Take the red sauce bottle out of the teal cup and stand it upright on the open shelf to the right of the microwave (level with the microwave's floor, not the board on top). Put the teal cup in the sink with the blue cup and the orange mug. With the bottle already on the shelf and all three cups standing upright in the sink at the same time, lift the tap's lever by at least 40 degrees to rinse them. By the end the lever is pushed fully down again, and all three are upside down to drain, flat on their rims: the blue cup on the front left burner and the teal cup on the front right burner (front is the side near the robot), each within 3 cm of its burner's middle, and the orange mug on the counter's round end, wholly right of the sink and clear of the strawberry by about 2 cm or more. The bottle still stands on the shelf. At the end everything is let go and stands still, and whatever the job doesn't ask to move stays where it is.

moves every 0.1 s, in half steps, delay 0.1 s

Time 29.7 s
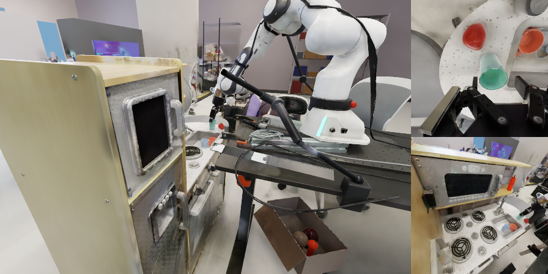C523 R512604552474596506472499404066e592462498

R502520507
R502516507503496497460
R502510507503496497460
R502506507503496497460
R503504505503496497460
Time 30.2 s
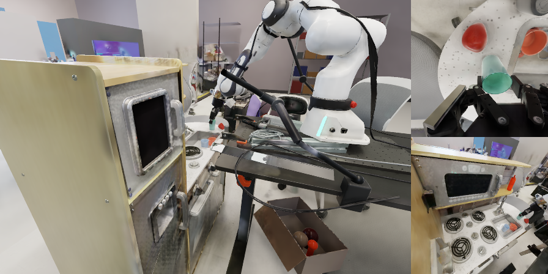C523 R512606552474596506472499404051e591465499

R505504504503496497460
R503504503503496497460
R504504501501498498460
R506504500
R506504500
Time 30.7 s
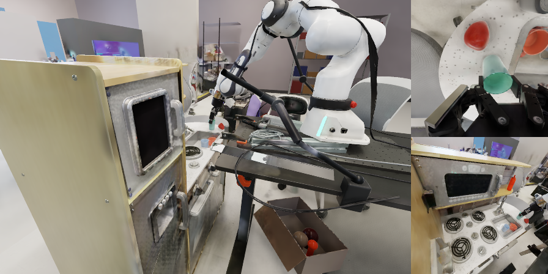C523 R511606553474596507474500404049e590464498

R506504500
R506504500
R506504500
R506504500
R506504500
R506504500
R507504498
R507504498
R507504498
R507504498
R507504498
R507504498
R507504498
R507504498
R505504497
R505494497
R505482497
R493468478498508499490
R477454459498516499490
R460456433498518499490
R447460415498518499490
R448468410498516499490
R452474409497514500490
